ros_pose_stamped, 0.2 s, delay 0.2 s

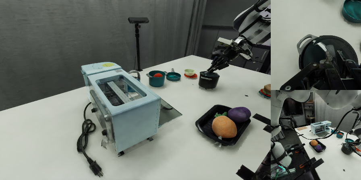R 636 -282 115, 40 50 -77, 78 -63 -1, 14. Camera 272 563 457, 70 -49 -52, -59 -81 -3
pose: {position: {x: 0.6360, y: -0.2823, z: 0.1153}, orientation: {x: -0.849, y: -0.402, z: -0.306, w: 0.152}}
gripper: {position: 0.0143}

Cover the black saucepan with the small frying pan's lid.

pose: {position: {x: 0.6305, y: -0.2771, z: 0.1166}, orientation: {x: -0.848, y: -0.403, z: -0.306, w: 0.154}}
gripper: {position: 0.0003}
